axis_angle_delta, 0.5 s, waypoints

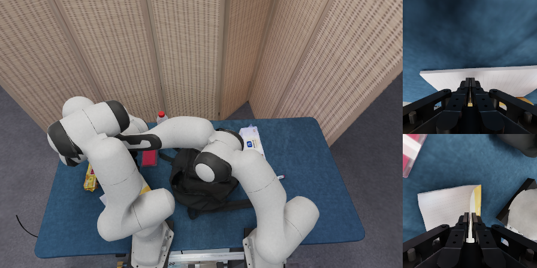R 238 369 106, -46 -18 -87, -63 -62 46, 5. L 196 480 29, -53 -44 -73, 65 -76 -1, 1. Camera -185 29 1160, 54 4 -84, 9 -100 1

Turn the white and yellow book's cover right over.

right position: -2.0 -1.8 0.5; rotation: -0.10 0.07 -0.99 18.6; gripper: 0.0
left position: 1.0 0.3 0.9; rotation: -0.98 -0.19 0.09 0.5; gripper: 0.0
